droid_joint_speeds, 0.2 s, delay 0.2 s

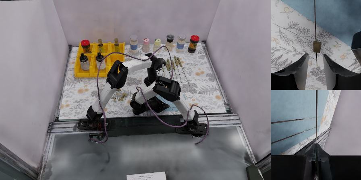R joints 76 124 70 -88 44 61, 135 -156 46, 54 -72 -43, 27 -34 90, 1. L joints -52 131 117 -75 15 88, 273 -49 62, -19 -16 -97, -65 76 0, 28. Camera -593 17 1155, 61 3 -79, 4 -100 0

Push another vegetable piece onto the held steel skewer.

[0.00, 0.00, 0.00, 0.00, 0.00, 0.00, 1.00, 0.28, -0.85, -1.45, 0.71, -0.01, -0.58, 0.68]
